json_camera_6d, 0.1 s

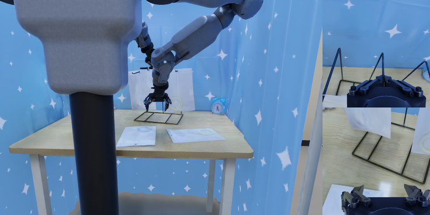R -25 18 1011, -12 68 72, 98 -4 20, 89. L -12 -216 1181, 34 58 74, 94 -23 -26, 5. Camera 339, 0 -97 -23
{"right": {"position": [-0.025, 0.018, 1.011], "rotation": [-0.164, -0.733, 0.660, 0.979, -0.037, 0.202], "gripper": 0.089}, "left": {"position": [-0.012, -0.216, 1.181], "rotation": [-0.019, -0.784, 0.620, 0.940, -0.226, -0.256], "gripper": 0.005}}

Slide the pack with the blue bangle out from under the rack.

{"right": {"position": [-0.025, 0.018, 1.011], "rotation": [-0.164, -0.733, 0.661, 0.979, -0.038, 0.201], "gripper": 0.089}, "left": {"position": [-0.012, -0.216, 1.181], "rotation": [-0.018, -0.785, 0.620, 0.940, -0.225, -0.258], "gripper": 0.000}}
